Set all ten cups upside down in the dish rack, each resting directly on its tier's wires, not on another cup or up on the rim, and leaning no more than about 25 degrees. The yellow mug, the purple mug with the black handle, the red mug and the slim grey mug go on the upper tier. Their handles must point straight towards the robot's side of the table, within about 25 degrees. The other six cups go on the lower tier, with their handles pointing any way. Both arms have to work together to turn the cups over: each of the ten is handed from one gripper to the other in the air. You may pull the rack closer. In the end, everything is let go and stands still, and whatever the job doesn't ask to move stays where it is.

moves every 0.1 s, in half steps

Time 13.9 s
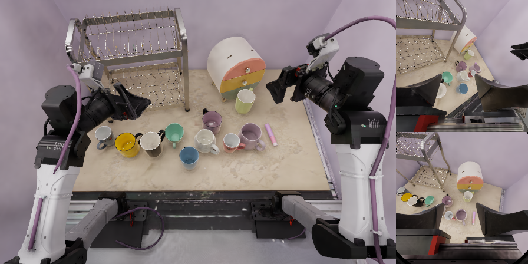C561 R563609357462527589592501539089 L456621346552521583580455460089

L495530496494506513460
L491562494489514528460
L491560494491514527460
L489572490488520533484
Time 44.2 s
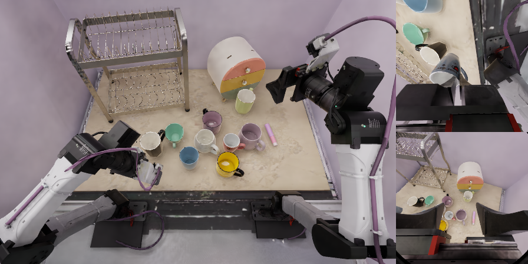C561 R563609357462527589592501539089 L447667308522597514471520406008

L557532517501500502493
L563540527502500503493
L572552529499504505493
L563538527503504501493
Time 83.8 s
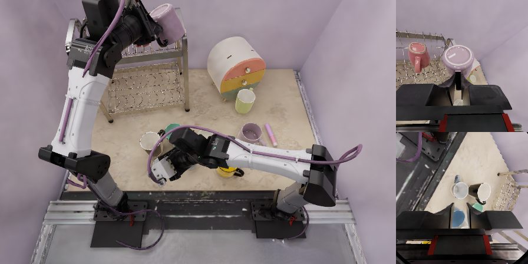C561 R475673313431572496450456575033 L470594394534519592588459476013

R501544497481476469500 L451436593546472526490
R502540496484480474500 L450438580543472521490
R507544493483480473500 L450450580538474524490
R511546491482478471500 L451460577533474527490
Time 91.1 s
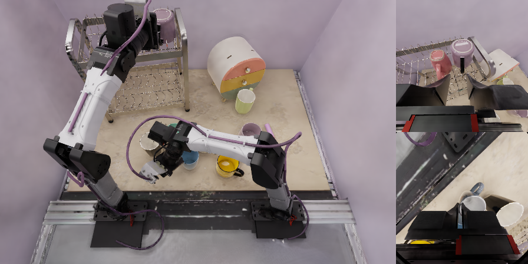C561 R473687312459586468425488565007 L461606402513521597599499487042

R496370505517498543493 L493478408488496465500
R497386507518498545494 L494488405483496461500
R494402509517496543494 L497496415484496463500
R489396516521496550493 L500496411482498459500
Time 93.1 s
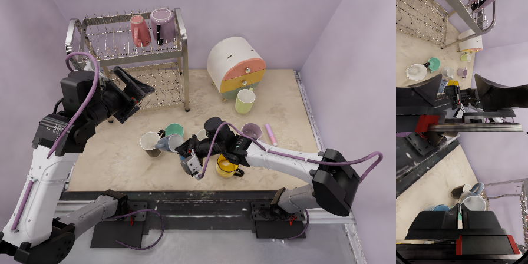C561 R482670325407536490464423552006 L459623347531546584561423519089

R505352539558492587494 L530534430475496443500
R501354525551492572494 L527520456481498458500
R498360515543492558494 L523504477487500471500
R503370512541492555494 L528504481487502471500
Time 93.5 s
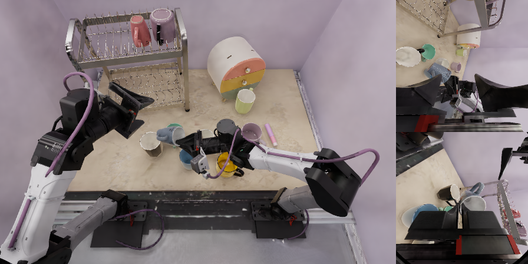C561 R482663328402516492482410541006 L461627340536547581546416528089

R514388515540494553494 L530514472486502469500
R521402520538498552494 L533522466484502465500
R517412516534498545494 L527504474492502472500
R516410511535498542494 L526492482495502473500
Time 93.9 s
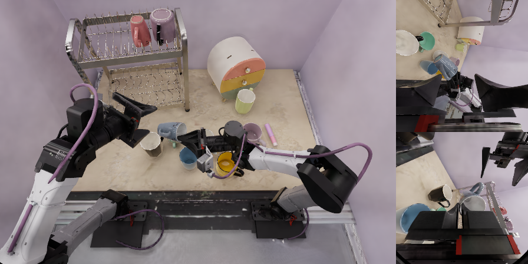C561 R484660330400503492494406534006 L463633335541549577536414536089

R517408508534498540494 L524492490496502474500
R520412509533500539494 L526496489495502477500
R520420509531502535494 L525496487496504479500
R521424508530502533494 L525490487499504479500
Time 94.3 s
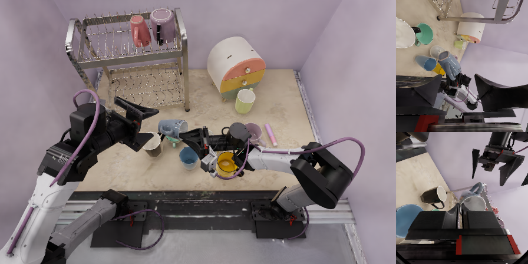C561 R485656331401494490503404529006 L466635333544549575528413540089

R521426508529502532494 L523490491499502479500
R522428510529502532494 L523492491497502480500
R519432507527502528494 L518488496498502482500
R516436504523502523494 L513486499502502487500
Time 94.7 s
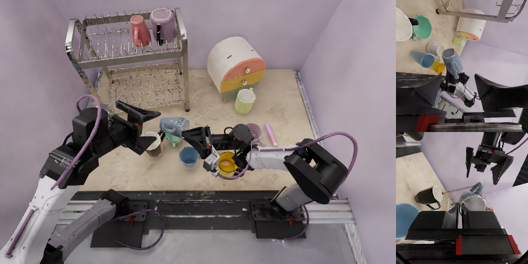C561 R487655332401489490509404525006 L467636331547548574523413543089

R515438502521502520494 L510484501504502491500
R514440503520504518494 L510484501503502493500
R514444503519504516494 L510484501503504493500
R513444506519504516494 L510486501503504493500
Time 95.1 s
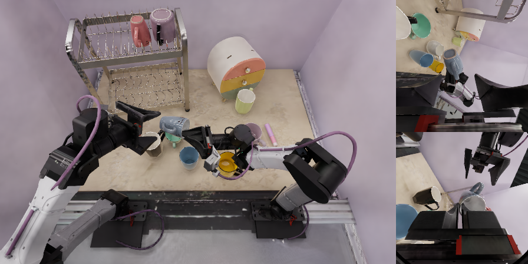C561 R487653332401487489510403523006 L468635331548547574521412543089

R512448504519504516494 L507484500504504495500
R510452501516504514494 L507488500
R505460497513502511494 L503492501
R503470498510502508494 L502494499
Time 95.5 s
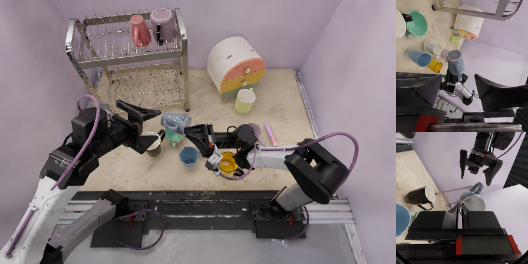C561 R488649332402483490515403518006 L469634331550546574520411541089

R502482499506502506494 L500496500
R499492503 L500496500
R498500504
R496502505
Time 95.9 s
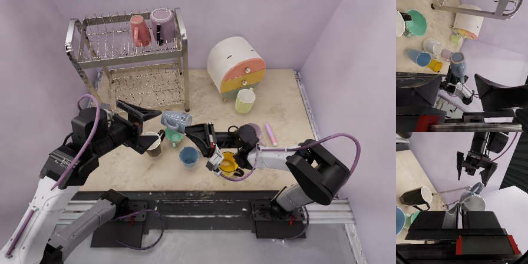C561 R489647332402481489518403515006 L469634331550545573520411541089

R496502505 L499496498
R496502505 L499496498
R498502504
R498502504
R498502504
R498502504
R498504504
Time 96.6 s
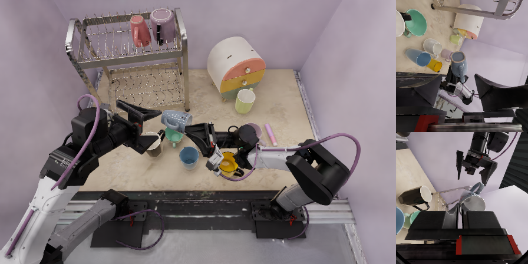C561 R489647332402480490518403515006 L469634331550545574520411541089

R498504504
R498506501
R498506501
R498506501
R498506501
R498504501 L499498503487496506500
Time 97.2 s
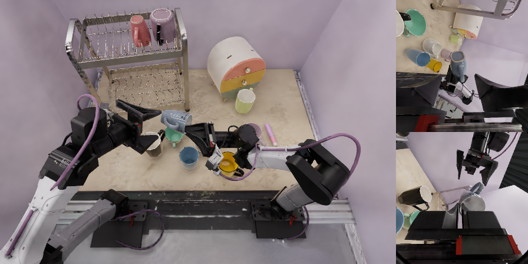C561 R488647332402481490518403515006 L469633331551545574520411541089

R498504501 L500496507476492510500
R500504500 L499494510464490515500
L498512513455486518500
L505548523461488517500
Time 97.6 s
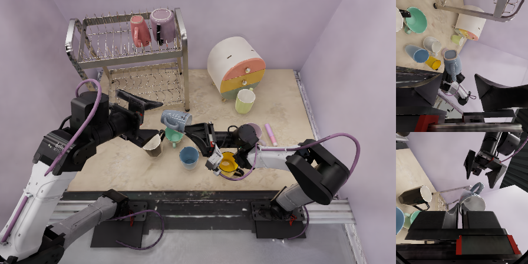C561 R488647333402481490518403516006 L471628334547555569522417551089

L511568529472490512500
L507572524482492509500
L508562525490494506500
L513552532495494503500
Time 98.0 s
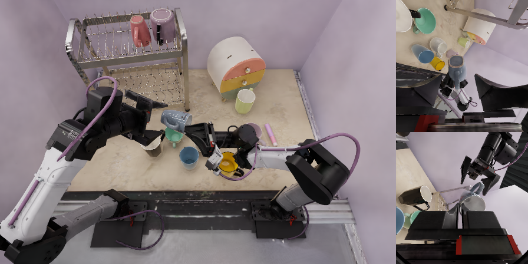C561 R488647333402481490518403516006 L472634336544563565524423558089

L517548536497496502500
L515548533497496502500
L512540528
L510534524
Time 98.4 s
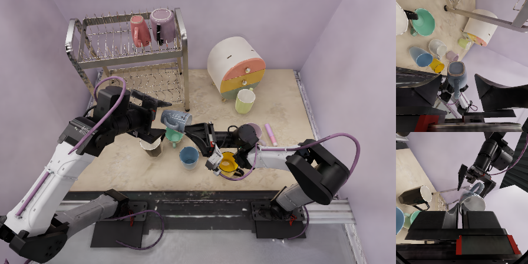C561 R488647333402481490518403516006 L475638341543563565524423559089

L509534523
L508536521498496504500
L507540519496496505500
L506538517496496505500
